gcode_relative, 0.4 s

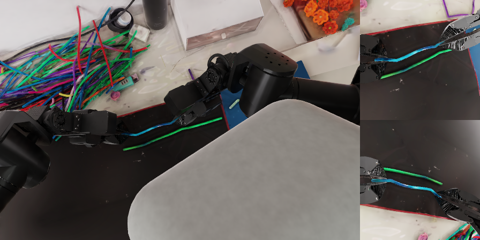R 282 1 41, -11 49 -86, 97 24 1, 4. L 289 146 36, -17 -49 -86, -93 36 -1, 5. Camera 151 35 868, 15 -5 -99, -32 -95 0

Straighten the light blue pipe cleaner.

T1 G91 G1 X-8.2 Y-46.7 Z-8.5 A0.2 B0.1 C-10.8 S0.0
T2 G91 G1 X-14.9 Y-40.6 Z-8.5 A-0.2 B0.2 C16.9 S0.0
